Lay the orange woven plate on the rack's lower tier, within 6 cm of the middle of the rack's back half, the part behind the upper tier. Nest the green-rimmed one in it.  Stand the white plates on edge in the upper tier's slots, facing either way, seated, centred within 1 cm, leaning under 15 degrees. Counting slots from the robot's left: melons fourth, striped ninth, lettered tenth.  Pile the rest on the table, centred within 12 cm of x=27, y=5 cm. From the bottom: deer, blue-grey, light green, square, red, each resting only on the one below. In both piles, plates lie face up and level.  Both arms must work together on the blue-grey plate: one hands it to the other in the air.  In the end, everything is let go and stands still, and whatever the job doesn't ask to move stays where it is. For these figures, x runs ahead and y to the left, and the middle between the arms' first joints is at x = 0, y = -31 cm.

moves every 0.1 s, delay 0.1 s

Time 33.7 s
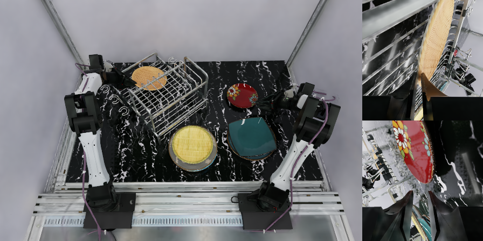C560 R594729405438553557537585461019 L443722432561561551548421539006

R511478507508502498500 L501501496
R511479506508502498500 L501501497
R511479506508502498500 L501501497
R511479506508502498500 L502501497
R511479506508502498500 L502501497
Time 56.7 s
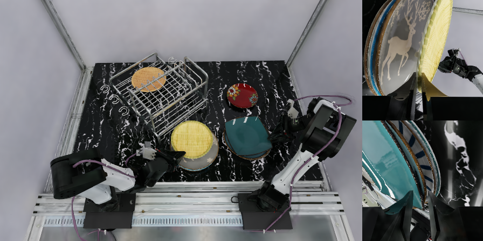C560 R600730358438577514575564483019 L502720339549536579519407531006

R509489498505504498500 L507452499504503499496
R511487498505505498500 L509458499503504502496
R511484500506503497500 L508462500502505505496
R511482502506501497500 L507464500502505507496
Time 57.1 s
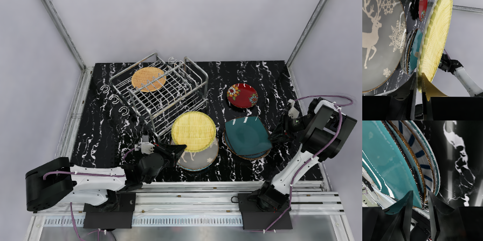C560 R602729358439577516575564483019 L504704340552528581513404525006

R509480504506498496500 L506462500502506507496
R508481504506498497500 L506471499501506505496
R506479506505494496500 L504470503501506505496
R503478507504490496500 L502469506501505505496
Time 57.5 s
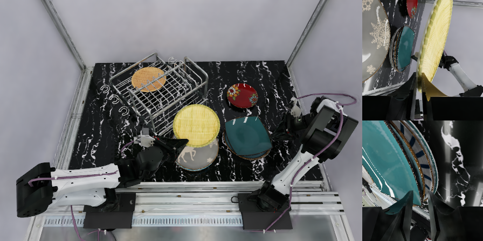C560 R603728359440578518577563486019 L505693340554527580516404522006

R502477510503487496500 L502460508501506504496
R501482506502489496500 L504462505502505501496
R499491502499488497500 L501461508502506501496
R499497498497488498500 L499465512501506502496
